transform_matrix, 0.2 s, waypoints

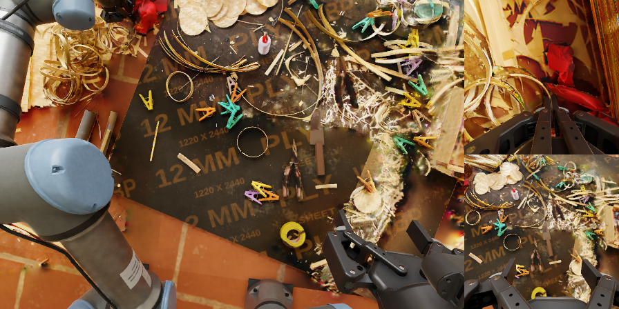R 374 -287 422, 48 -1 -88, -1 -100 1, 88. L 836 296 9, 4 -4 -100, 78 -62 6, 3. Camera 438 -109 763, 0 6 -100, 11 -99 -6
right matrix: 0.878 -0.009 0.479 0.374 -0.004 -1.000 -0.011 -0.287 0.479 0.008 -0.878 0.422; gripper: 0.088
left matrix: 0.625 0.779 0.043 0.836 0.781 -0.623 -0.043 0.296 -0.007 0.061 -0.998 0.009; gripper: 0.003

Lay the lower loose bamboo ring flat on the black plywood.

left matrix: 0.626 0.763 0.162 0.848 0.780 -0.610 -0.141 0.290 -0.008 0.214 -0.977 0.023; gripper: 0.000
